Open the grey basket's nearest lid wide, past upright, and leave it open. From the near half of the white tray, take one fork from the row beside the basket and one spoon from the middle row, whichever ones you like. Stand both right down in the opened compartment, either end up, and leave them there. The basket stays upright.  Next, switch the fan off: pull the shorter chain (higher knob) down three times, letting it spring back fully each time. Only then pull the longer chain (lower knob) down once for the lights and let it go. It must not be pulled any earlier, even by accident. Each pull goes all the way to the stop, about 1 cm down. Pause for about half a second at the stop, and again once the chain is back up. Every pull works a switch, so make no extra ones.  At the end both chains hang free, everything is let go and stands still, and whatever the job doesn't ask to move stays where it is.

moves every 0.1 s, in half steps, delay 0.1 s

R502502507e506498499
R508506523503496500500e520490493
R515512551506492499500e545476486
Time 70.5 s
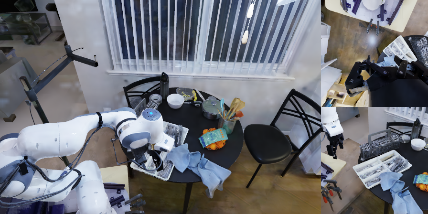C543 R493731398502600503460498592087e384647345

R525522585510486497500e577462482
R529534620513482499500e611450484
R529548650514480501500e644440496
R525562676514478501500e670436518
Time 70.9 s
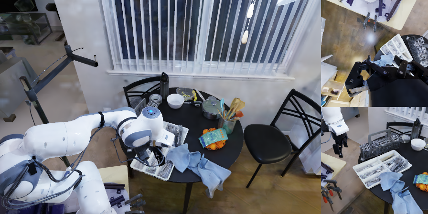C543 R495734409505600508453495588087e391644343

R517578698512478501500e687438549
R504596713510478500500e692448586
R487614718507476498500e685460623
R469630720505476494500e668478657
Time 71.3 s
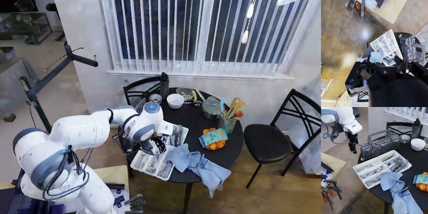C543 R494744437504598517442488581087e413636347

R451642714505474489500e638498684
R432650705503474485500e601518707
R418652690504472481500e561536715
R405650675505472479500e525554714
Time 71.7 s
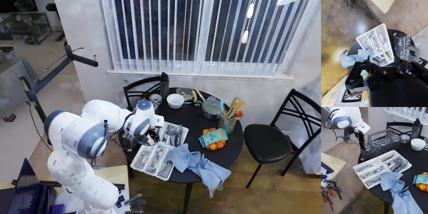C543 R483763466506597522431488572087e431635368

R396642660508470476500e491566703
R395630641510470473500e455576687
R399616622511470471500e432580665
R411598601512472474500e423578637
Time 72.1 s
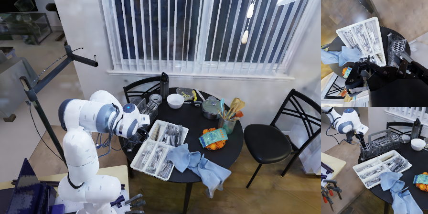C543 R464784487512596527420493560087e431642394

R430578583512474477500e424572608
R450556565511480481500e435560579
R475534548511486485500e452544552
R494516535507494490500e473528530
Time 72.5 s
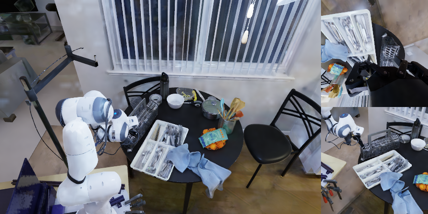C543 R450796497517593533412499548087e421651409

R507502525506498495500
R511494518
R511492515
R508494513
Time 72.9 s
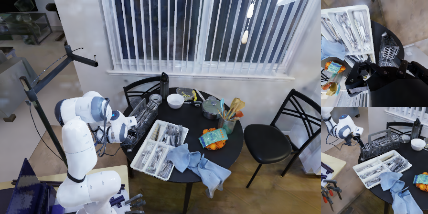C543 R449798499518592535411500546087e418654412

R506494512
R505496511
R502500507
R502502504
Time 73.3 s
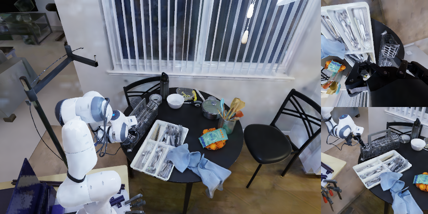C543 R450797500519591536411500546087e419654412

hold
hold
hold
hold
